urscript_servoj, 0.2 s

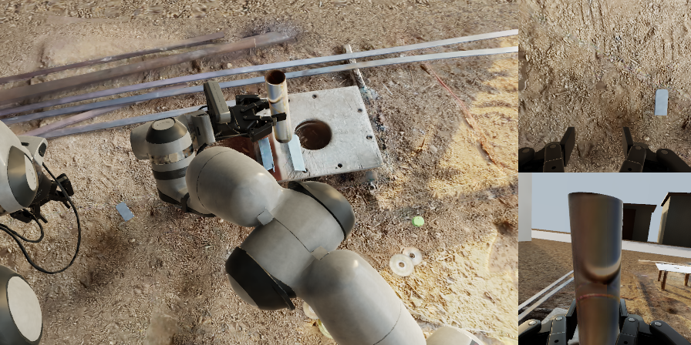R joints 43 52 -6 -73 -69 73 122, 643 -102 284, 25 -97 -3, -96 -26 10, 45. L joints 7 -1 13 -139 1 137 -16, 451 448 179, 0 0 -100, 58 -81 0, 56. Camera -1 -16 1128, 49 -3 -87, -6 -100 0
servoj([0.7575, 0.9128, -0.0999, -1.2734, -1.2100, 1.2827, 2.1212]) # right
rq_move(126) # right
servoj([0.1184, -0.0249, 0.2318, -2.4256, 0.0161, 2.3902, -0.2870]) # left
rq_move(97) # left

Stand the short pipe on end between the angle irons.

servoj([0.7549, 0.9696, -0.0948, -1.2404, -1.2001, 1.2836, 2.1483]) # right
rq_move(242) # right
rq_move(95) # left
